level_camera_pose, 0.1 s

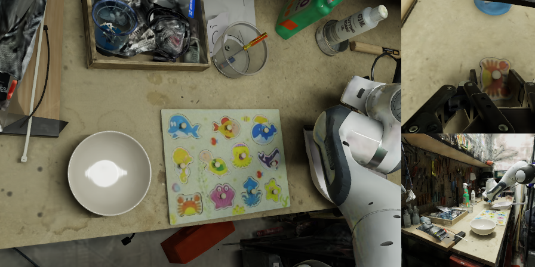R 859 691 247, 60 76 24, 37 0 -93, 44. Camera 715, 47 87 16, 88 -48 0
R715673312560576524537500407044

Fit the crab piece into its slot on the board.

R717673311560577523536500407044
